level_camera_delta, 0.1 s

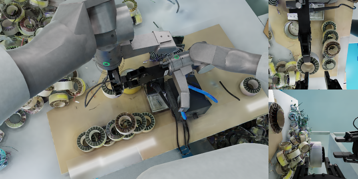R -31 639 277, -94 0 -33, 0 -100 1, 37. L -52 579 246, 0 100 0, 33 0 -94, 36. Camera 832, 0 93 37, 100 0 0

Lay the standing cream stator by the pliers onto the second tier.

R500498501500500500463 L499505500500500500501
